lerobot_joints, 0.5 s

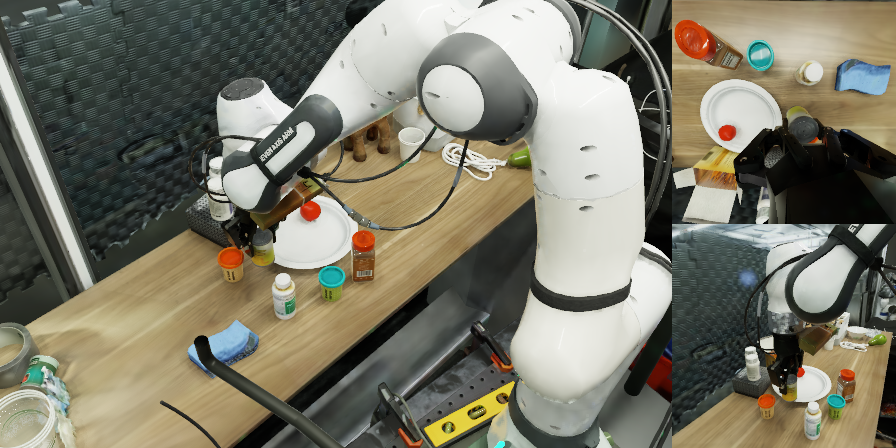R joints 8 21 8 -122 -6 142 13, 551 164 109, 0 -1 -100, -15 99 0, 43. Camera -209 529 995, 58 -41 -71, -58 -82 0
{"j1.pos": 8.1, "j2.pos": 21.4, "j3.pos": 8.4, "j4.pos": -121.6, "j5.pos": -6.0, "j6.pos": 142.0, "j7.pos": 12.5, "grip.pos": 53}

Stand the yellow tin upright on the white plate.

{"j1.pos": 7.4, "j2.pos": 20.6, "j3.pos": 9.0, "j4.pos": -122.1, "j5.pos": -5.7, "j6.pos": 141.7, "j7.pos": 12.2, "grip.pos": 3}
